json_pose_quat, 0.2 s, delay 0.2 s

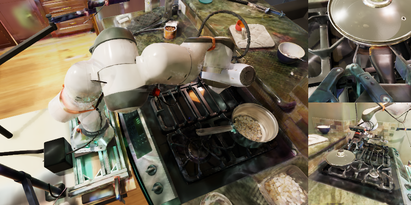R 617 63 106, 11 73 -67, 99 -15 0, 61. Camera 122 -515 840, 18 54 -82, 95 -32 0
{"arm": {"position": [0.617, 0.063, 0.106], "rotation": [0.266, -0.692, -0.596, -0.307], "gripper": 0.061}}

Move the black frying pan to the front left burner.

{"arm": {"position": [0.625, 0.085, 0.074], "rotation": [0.269, -0.685, -0.605, -0.304], "gripper": 0.060}}
